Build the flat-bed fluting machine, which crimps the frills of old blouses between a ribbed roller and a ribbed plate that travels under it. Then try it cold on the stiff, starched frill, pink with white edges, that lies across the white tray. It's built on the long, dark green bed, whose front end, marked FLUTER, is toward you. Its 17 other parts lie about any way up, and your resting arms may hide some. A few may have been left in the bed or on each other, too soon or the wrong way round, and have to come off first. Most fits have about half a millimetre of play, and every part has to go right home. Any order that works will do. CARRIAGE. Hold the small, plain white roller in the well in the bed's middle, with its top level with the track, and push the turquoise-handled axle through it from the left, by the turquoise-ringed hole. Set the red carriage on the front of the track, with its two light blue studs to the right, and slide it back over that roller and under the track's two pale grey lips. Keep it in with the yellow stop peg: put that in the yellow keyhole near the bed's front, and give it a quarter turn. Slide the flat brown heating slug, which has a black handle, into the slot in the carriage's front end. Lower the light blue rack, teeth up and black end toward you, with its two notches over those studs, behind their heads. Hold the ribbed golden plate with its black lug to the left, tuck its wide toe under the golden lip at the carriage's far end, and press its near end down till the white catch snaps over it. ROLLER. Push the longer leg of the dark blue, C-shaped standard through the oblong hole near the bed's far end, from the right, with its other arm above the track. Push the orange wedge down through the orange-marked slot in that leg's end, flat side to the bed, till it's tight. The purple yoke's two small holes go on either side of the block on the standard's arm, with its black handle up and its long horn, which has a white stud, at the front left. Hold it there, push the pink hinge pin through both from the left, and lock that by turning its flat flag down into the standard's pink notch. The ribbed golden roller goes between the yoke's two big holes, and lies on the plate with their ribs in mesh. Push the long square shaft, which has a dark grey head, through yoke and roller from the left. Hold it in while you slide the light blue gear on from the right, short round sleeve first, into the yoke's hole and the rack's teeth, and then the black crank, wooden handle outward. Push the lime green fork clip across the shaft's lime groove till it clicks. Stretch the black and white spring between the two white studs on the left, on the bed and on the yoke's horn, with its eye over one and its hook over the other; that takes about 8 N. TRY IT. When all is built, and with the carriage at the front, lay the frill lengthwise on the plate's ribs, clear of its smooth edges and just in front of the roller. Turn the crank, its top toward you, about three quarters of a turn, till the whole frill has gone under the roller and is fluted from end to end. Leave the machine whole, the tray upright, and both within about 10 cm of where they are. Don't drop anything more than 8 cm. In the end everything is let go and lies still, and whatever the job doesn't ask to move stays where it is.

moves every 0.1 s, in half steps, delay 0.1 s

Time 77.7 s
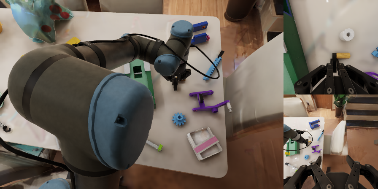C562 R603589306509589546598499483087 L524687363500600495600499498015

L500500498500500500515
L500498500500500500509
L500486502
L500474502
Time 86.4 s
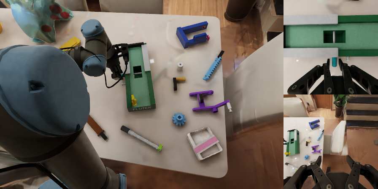C562 R603589306509589546598499483087 L458683376515599501509500400036

L500500500500500500464
L500500500500500500464
L500500500500500500465
L500500500500500500480
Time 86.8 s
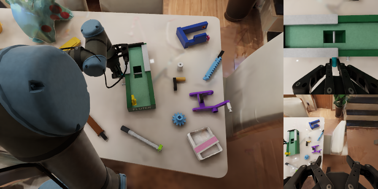C562 R603589306509589546598499483087 L458683376515599501509500400019

L500500500500500500483
L500500500500500500483
L500500500500500500483
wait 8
L496500500
L492500498
L482500497
L474500497
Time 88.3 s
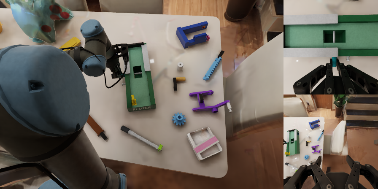C562 R603589306509589546598499483087 L458683376516599501509500400017

L470500497
L470500497
L478500497
L480500499
